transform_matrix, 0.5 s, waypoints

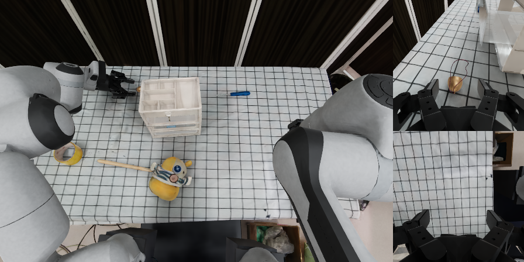R 333 -247 317, -1 1 -100, -100 0 1, 85. L 676 336 46, 23 -80 -55, -95 -30 3, 60. Camera 156 -3 885, 37 2 -93, 9 -100 1
right matrix: 0.000 -1.000 -0.008 0.333 -1.000 0.000 0.010 -0.247 -0.010 0.008 -1.000 0.317; gripper: 0.085
left matrix: 0.187 -0.955 0.232 0.676 -0.515 -0.296 -0.805 0.336 0.837 0.031 -0.547 0.046; gripper: 0.060

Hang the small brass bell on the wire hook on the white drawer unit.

left matrix: 0.163 -0.956 0.244 0.684 -0.513 -0.293 -0.807 0.324 0.843 0.007 -0.538 0.031
